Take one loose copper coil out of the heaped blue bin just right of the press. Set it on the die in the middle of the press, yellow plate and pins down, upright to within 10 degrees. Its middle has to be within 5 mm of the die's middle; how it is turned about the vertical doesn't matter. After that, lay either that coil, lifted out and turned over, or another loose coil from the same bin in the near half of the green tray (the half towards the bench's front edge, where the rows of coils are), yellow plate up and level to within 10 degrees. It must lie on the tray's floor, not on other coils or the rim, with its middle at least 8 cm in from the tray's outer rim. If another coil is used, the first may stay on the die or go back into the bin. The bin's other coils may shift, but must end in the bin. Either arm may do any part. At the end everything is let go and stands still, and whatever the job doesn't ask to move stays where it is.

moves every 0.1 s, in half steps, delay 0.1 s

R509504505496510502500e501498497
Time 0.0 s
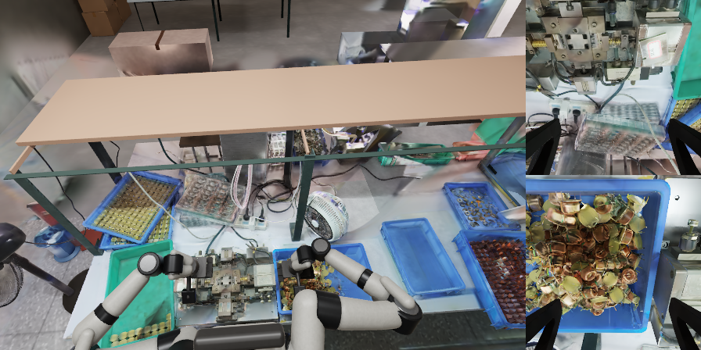C548 R523775361501600500400501491090e588704310 L433744356497595531400498496089e377709280

R537520515488534503500e503490492
R579538535482570503500e507478486
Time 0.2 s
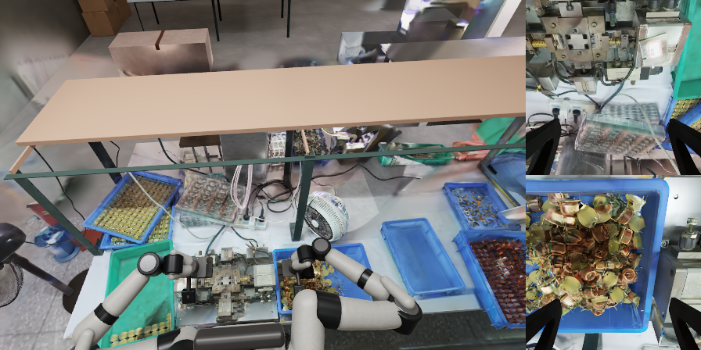C548 R525775363499600497400499500090e588703310 L433744356497595531400498496089e377709280

R627552552479598502500e509468479
R671552564483616501500e509462479
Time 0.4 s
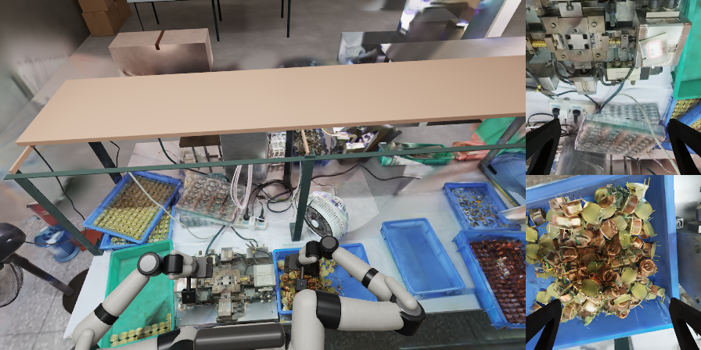C548 R536779369495600492406498533090e589700308 L433744356497595531400498496089e377709280

R712544569491624495500e507458480
R734530560501622487500e504458483
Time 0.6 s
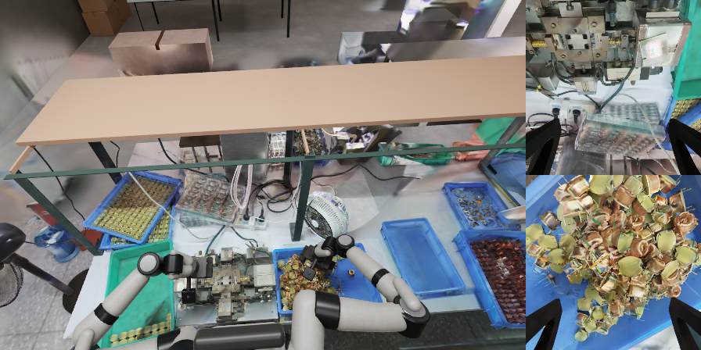C548 R550782375492599491421499562090e590697307 L433744356497595531400498496089e377709280

R732512539506608482500e502462488
R697498521508582482500e500470494
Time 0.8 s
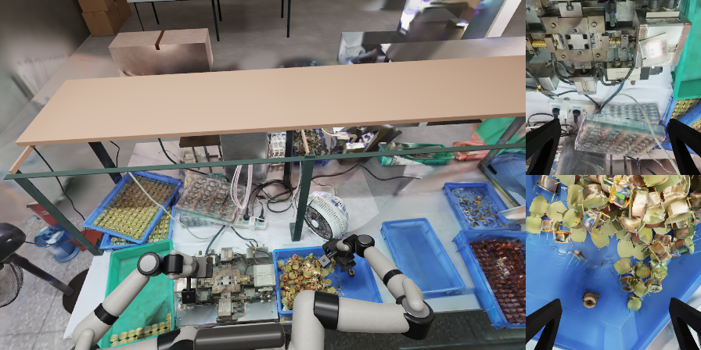C548 R579784383494600498462500593090e590692305 L433744356497595531400498496089e377709280

R629494508505550487500e498482496
R550500497502520495500e499494498
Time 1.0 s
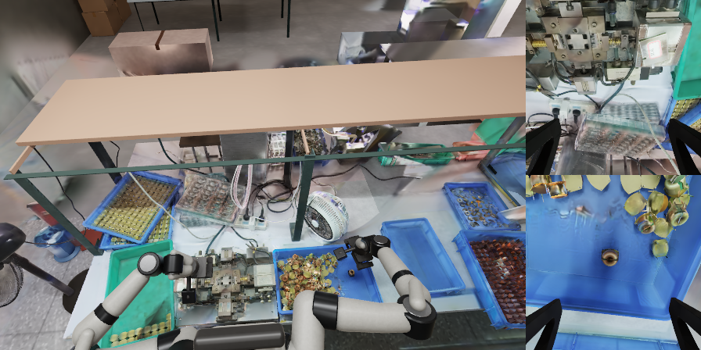C548 R592783384499600500478499598090e590691305 L433744356497595531400498496089e377709280

R508506493
R499508492
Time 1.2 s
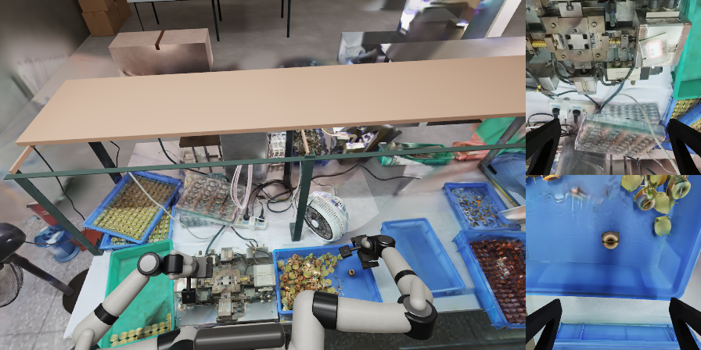C548 R595783384500600501483499599090e590690304 L433744356497595531400498496089e377709280

R500504496
R501504497
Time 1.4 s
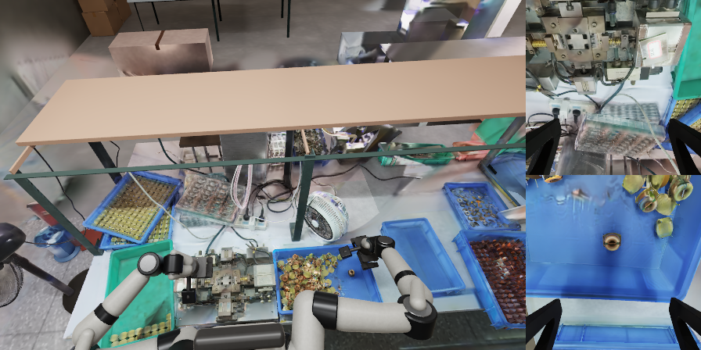C548 R595783384500600501483499599090e590690304 L433744356497595531400498496089e377709280

R501504497
R501504497
R500504496
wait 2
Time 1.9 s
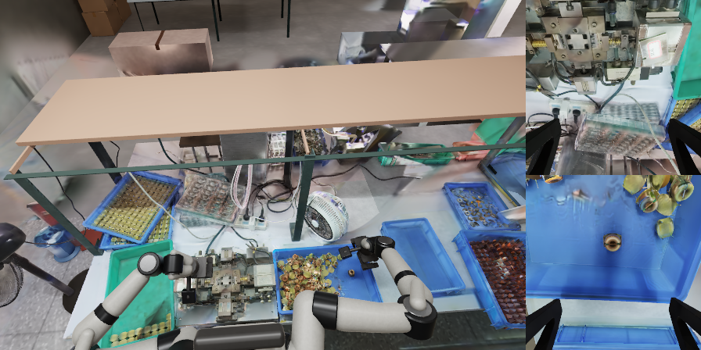C548 R595783384500600501483499599090e590690304 L433744356497595531400498496089e377709280

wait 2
R500530504e502528504
R493598505500496500500e504590509
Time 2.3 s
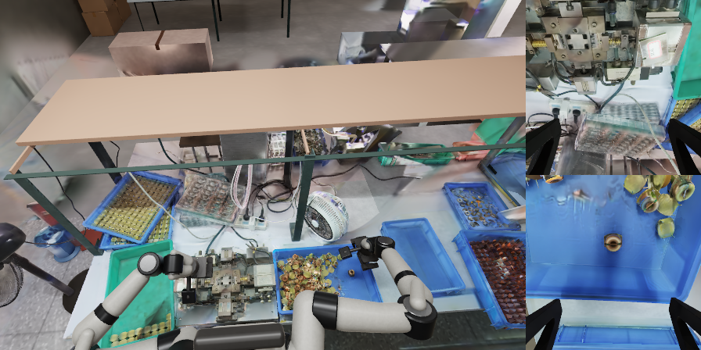C548 R596784384501600502484499599090e590693305 L433744356497595531400498496089e377709280

R481662495e500642506
R467662477496496506500e494632500
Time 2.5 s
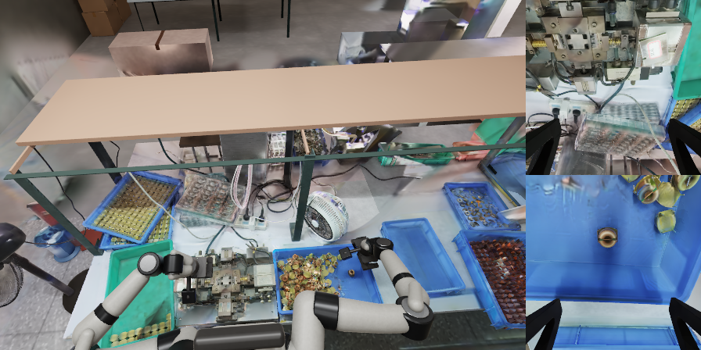C548 R597792386503600503482498598090e590699305 L433744356497595531400498496089e377709280

R473594476494498507500e493572499
R488522496
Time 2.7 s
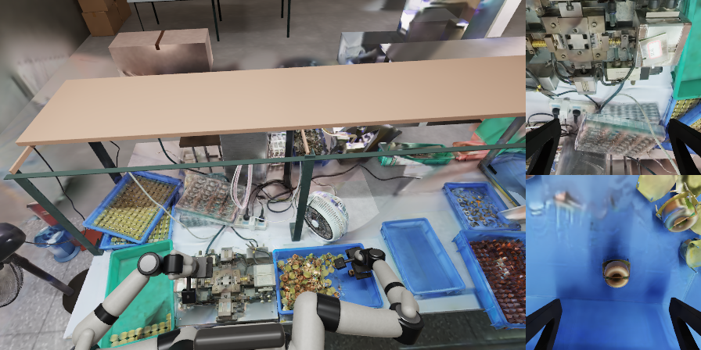C548 R593811381499600499482501598090e589711305 L433744356497595531400498496089e377709280

R504486516
R502490510
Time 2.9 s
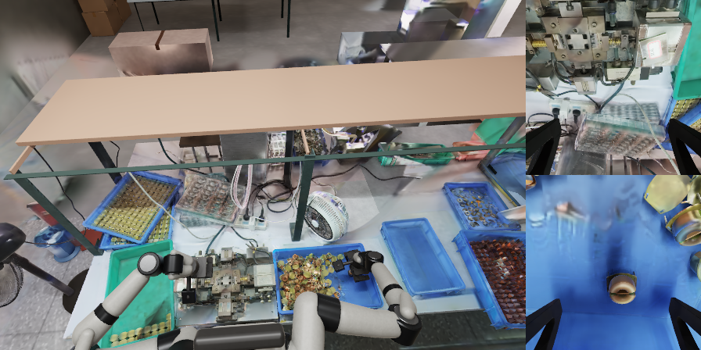C548 R593809382499600500482500598090e589712305 L433744356497595531400498496089e377709280

hold
hold
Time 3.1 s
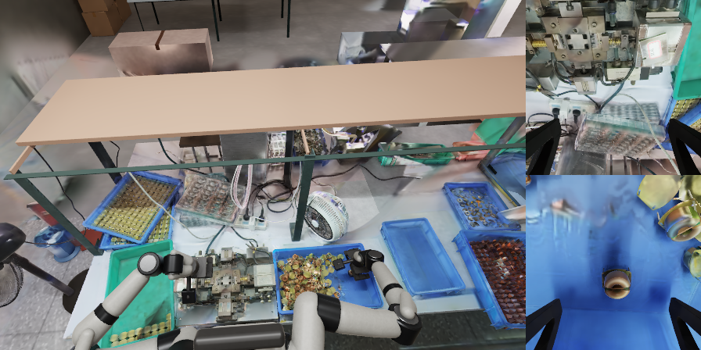C548 R593809383499600500482499598090e589712305 L433744356497595531400498496089e377709280

hold
hold
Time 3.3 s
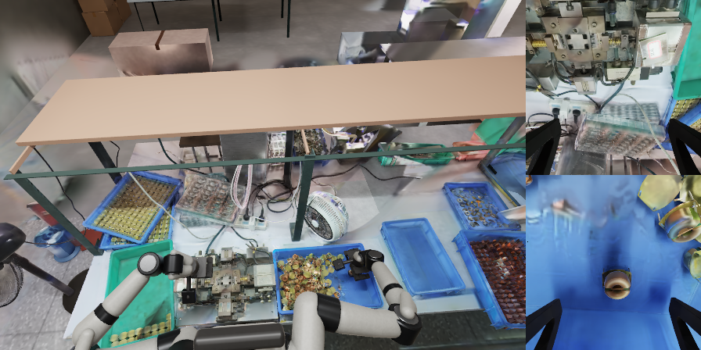C548 R593809383499600500482499598090e589712305 L433744356497595531400498496089e377709280

hold
hold
R499510503502500499461
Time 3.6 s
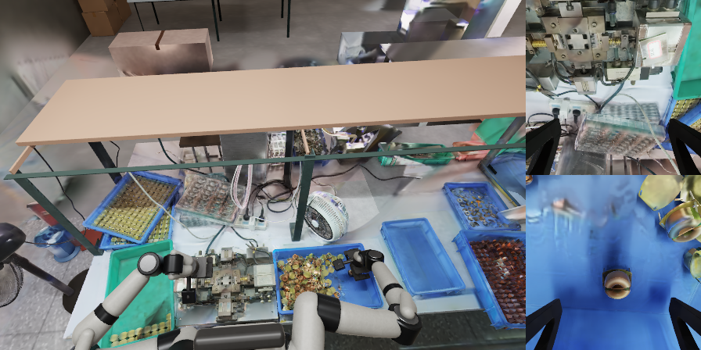C548 R593809383499600500481500598090e589712305 L433744356497595531400498496089e377709280

R496522502500500500461
R496532500500500500470
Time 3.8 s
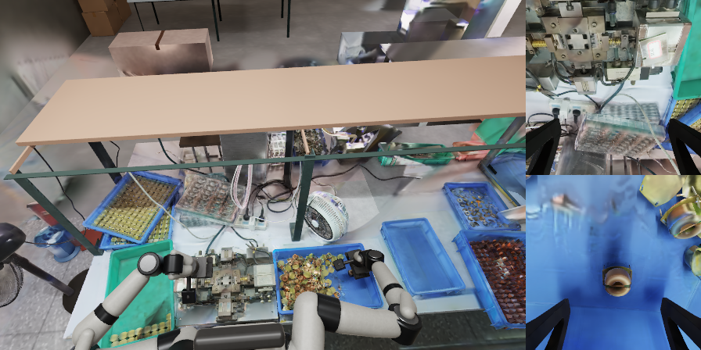C548 R594809383501600501481499598066e589713305 L433744356497595531400498496089e377709280

R491536499499500503491
R492534497
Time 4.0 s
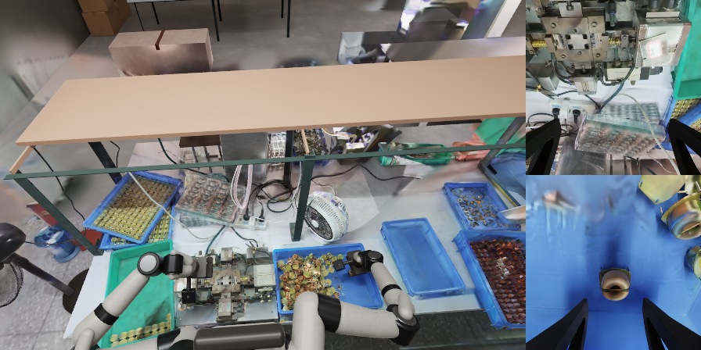C548 R594812384501600501481499598045e588716306 L433744356497595531400498496089e377709280

R492530497
R491528495
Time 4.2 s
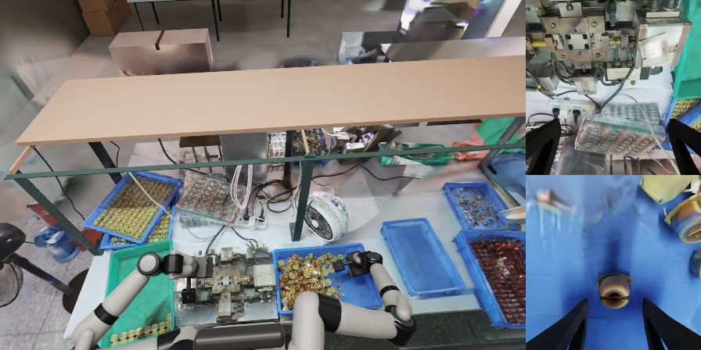C548 R594815384501600501481499598045e588719306 L433744356497595531400498496089e377709280

R494518496500500500472
R493512494500500500472
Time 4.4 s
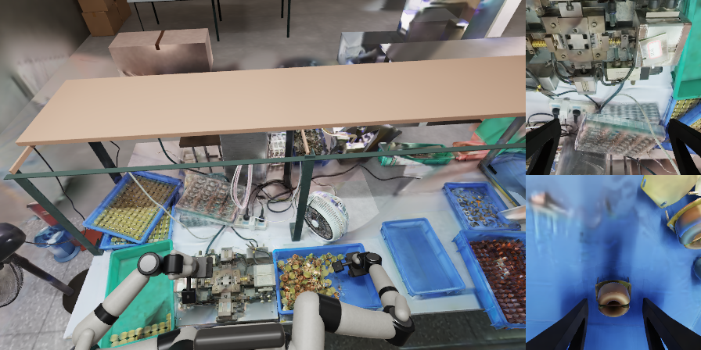C548 R594816384501600501481499598039e587720306 L433744356497595531400498496089e377709280

R496508495500500500485
R497506497499500503491
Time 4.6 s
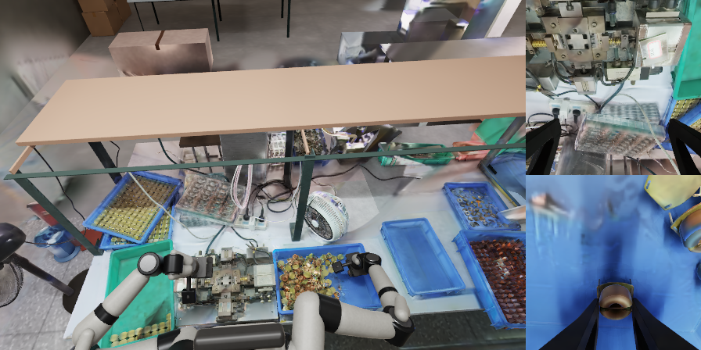C548 R594816384501600501481499598027e587720306 L433744356497595531400498496089e377709280

R497506497499500503491
R497506497500502500491
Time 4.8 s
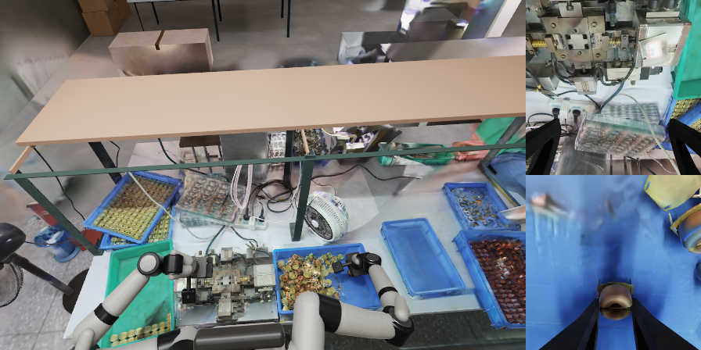C548 R594816384501600501481499598027e587720306 L433744356497595531400498496089e377709280

R494490496
R496474495
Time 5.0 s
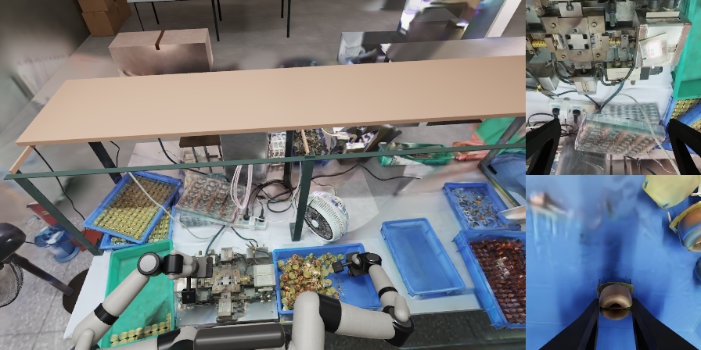C548 R593816384501600501481499598027e587720306 L433744356497595531400498496089e377709280

R496450495500486500490
R497434497500472500490
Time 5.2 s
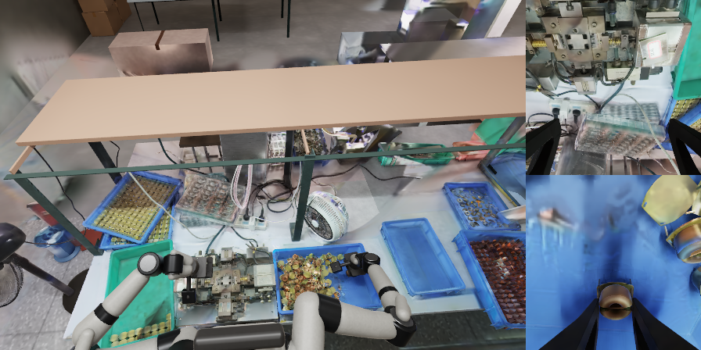C548 R592814383500600500479500598027e588717306 L433744356497595531400498496089e377709280

R478418494500464500490
R467406498502466499490
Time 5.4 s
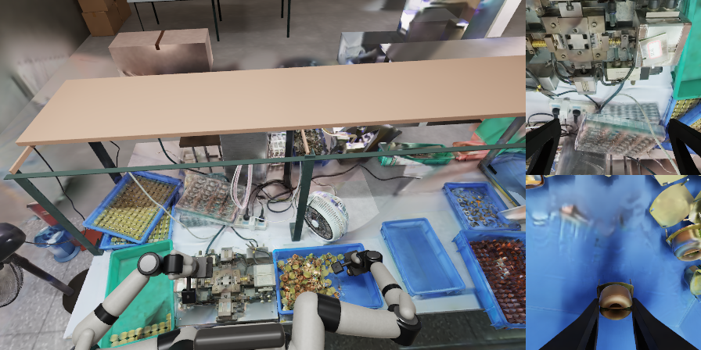C548 R590808382500600500469500595027e589711305 L433744356497595531400498496089e377709280

R455404497502464499490
R454408493501466497490
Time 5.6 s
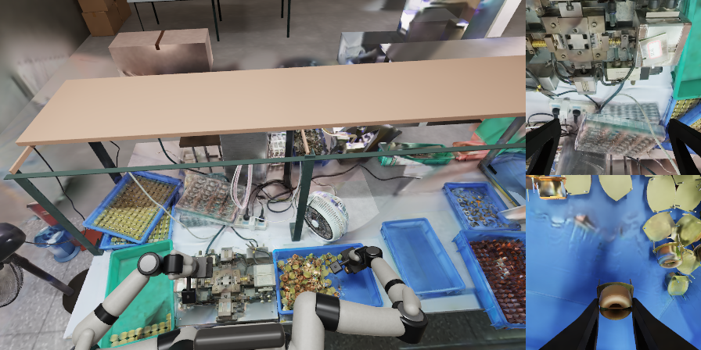C548 R585797382500600501454500589027e590701305 L433744356497595531400498496089e377709280

R443416489502466499490
R441418488502466499490
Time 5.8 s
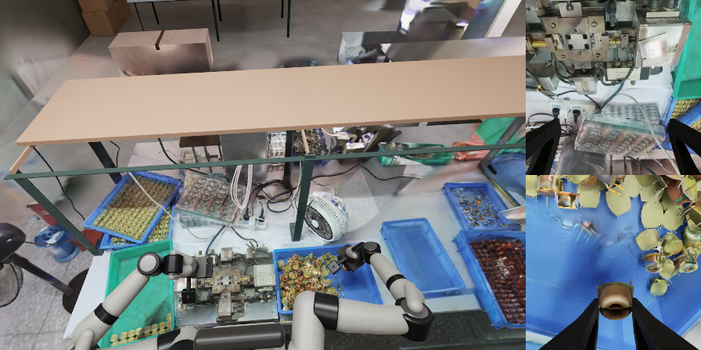C548 R580791380500600500446500584027e590695305 L433744356497595531400498496089e377709280

R439422488500464500490
R435424488500464500490
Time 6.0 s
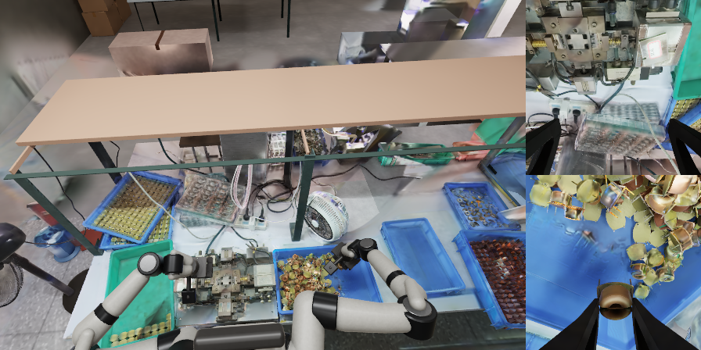C548 R571782379500600501434499575027e589688304 L433744356497595531400498496089e377709280

R431428485499466498490
R429428486501466497490
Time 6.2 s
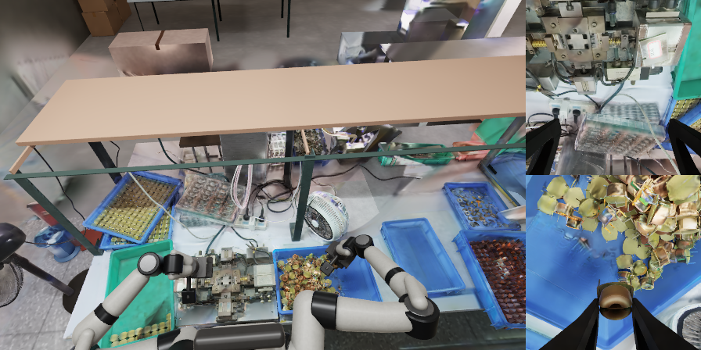C548 R564776377500600500425500566027e589683303 L433744356497595531400498496089e377709280

R427432487502464499490
R426432487502464499490
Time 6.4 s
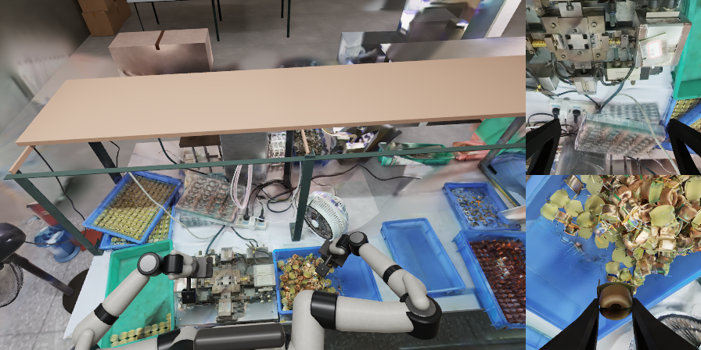C548 R557770375500600501417500556027e588681303 L433744356497595531400498496089e377709280

R456458492500480500490
R485482500500494500490
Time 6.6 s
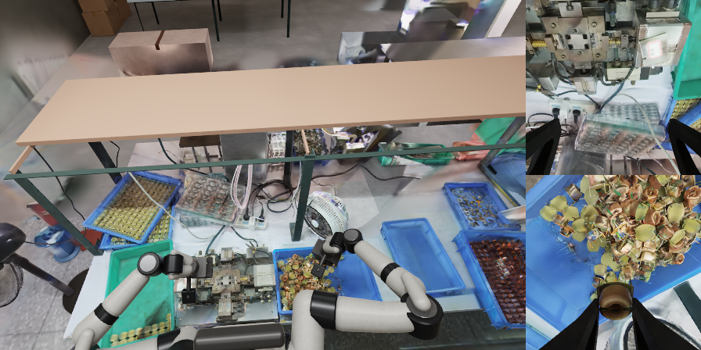C548 R552766374500600501413500550027e588679303 L433744356497595531400498496089e377709280

R505496502
hold
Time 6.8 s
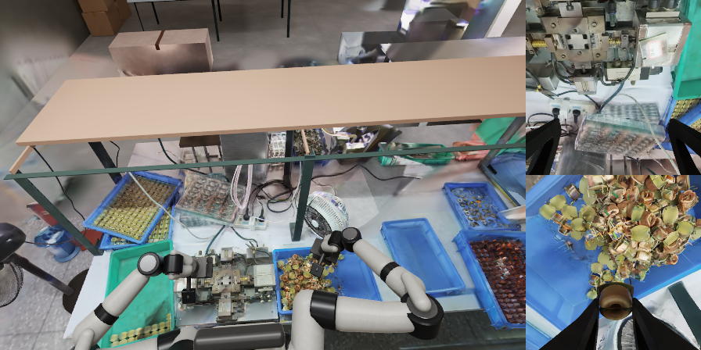C548 R551764374501600501413500549027e588679302 L433744356497595531400498496089e377709280

hold
L500498504500500496500e499502498
L497490514502500480500e499508492
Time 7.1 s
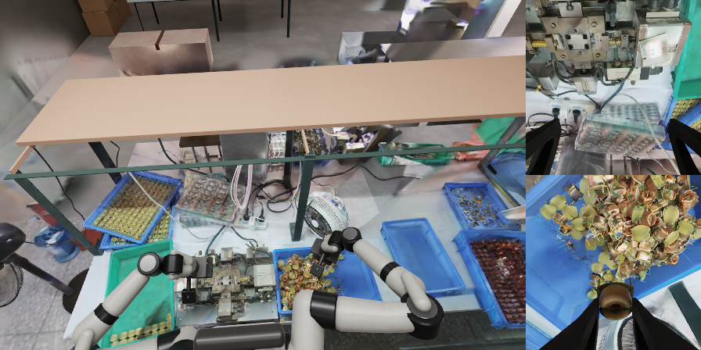C548 R551764374501600501413500549027e588679302 L433743356497595531400499495089e377709280

L494476528505498459500e498518484
L485462538508496445500e496528480
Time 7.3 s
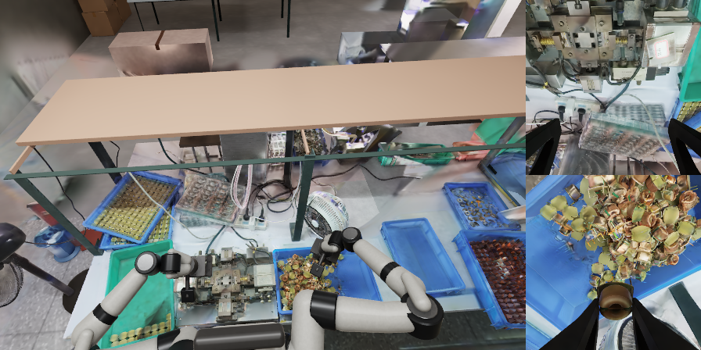C548 R551764374501600501413500549027e588679302 L433743358510595531401512496089e377710279

L484444541512500435500e498536484
L487436536513504427500e501544487
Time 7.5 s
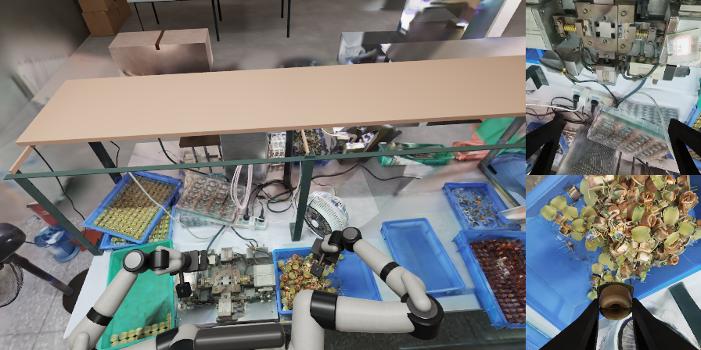C548 R551764374501600500413500549027e588679302 L432740361526591532404529496089e376713277

L488426529518504428500e503548492
L491430519517506435500e507544497
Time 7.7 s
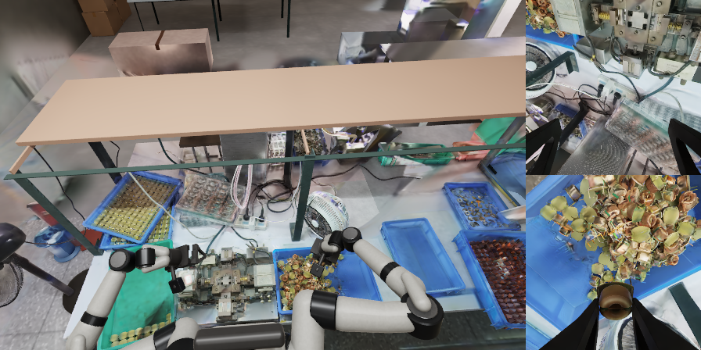C548 R551764374501600500413500549027e588679302 L432734364549580535415553499089e377717276

L495446509513508447500e508538503
L496464506510506468500e504524505
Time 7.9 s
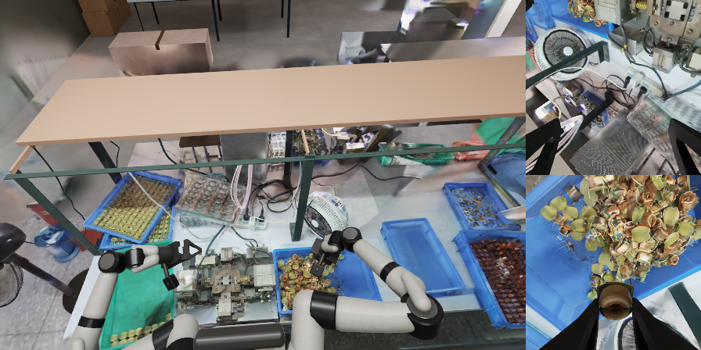C548 R551764374501600500413500549027e588679302 L431727366569563537432573504089e377722276

L497480503507502486500e502510504
L496494502
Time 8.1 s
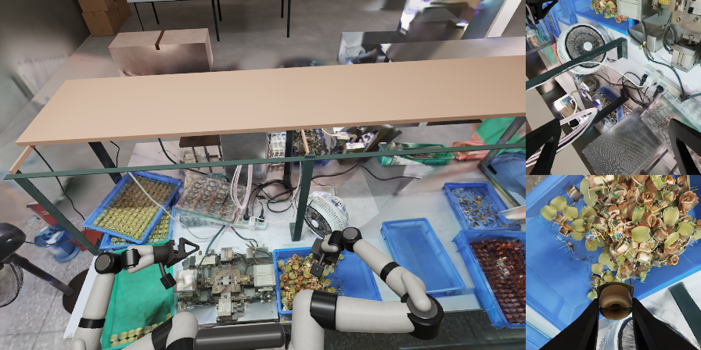C548 R551764374501600500413500549027e588679302 L431725366572558537435576507089e378723276

hold
hold
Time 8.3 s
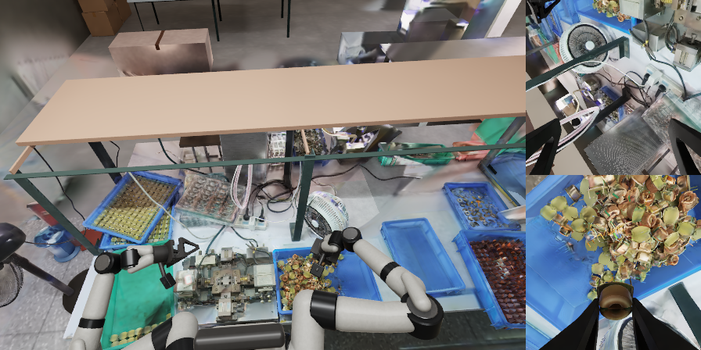C548 R551764374501600500413500549027e588679302 L431725366573557538436577507089e378723276

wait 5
R496500502e500502500
R489502509502504506490e503510501
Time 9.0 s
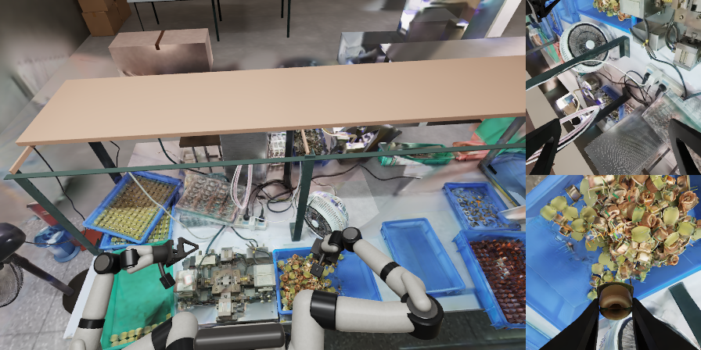C548 R551764374501600501413500549027e588679302 L431725366573557538436577507089e378723276

R478506520503510512490e504522505
R464512528505516517490e506536508
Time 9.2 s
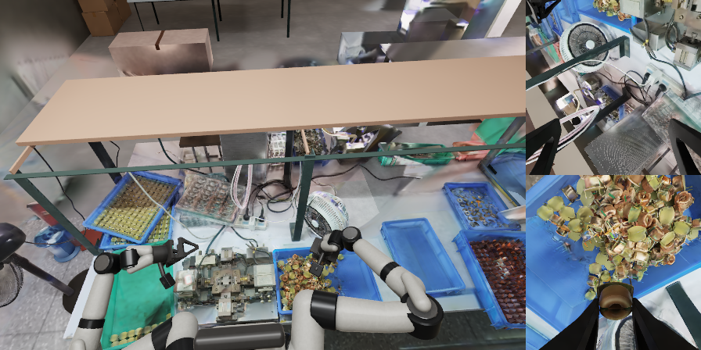C548 R549765374496600500414497551027e588681303 L431725366573557538436577507089e378723276

R448508543507518521490e504544516
R432510545504520526490e501552523
